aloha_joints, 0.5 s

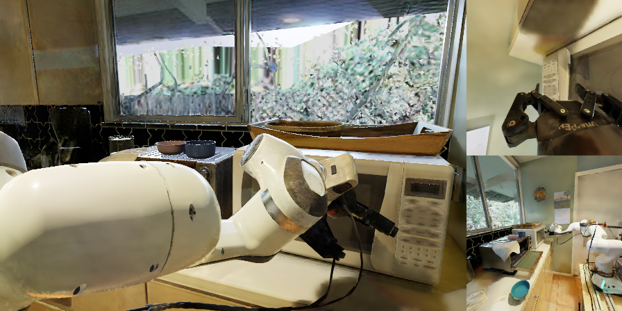R joints -86 70 73 -75 -114 146 59, 681 -602 175, 59 -60 -54, 71 70 0, 88. Camera 27 -604 434, 86 47 -18, 48 -88 -1
[-1.502, 1.216, 1.280, -1.314, -1.991, 2.549, 1.027, 1.00]

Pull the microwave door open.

[-1.387, 1.351, 1.297, -1.132, -1.897, 2.510, 0.830, 1.00]
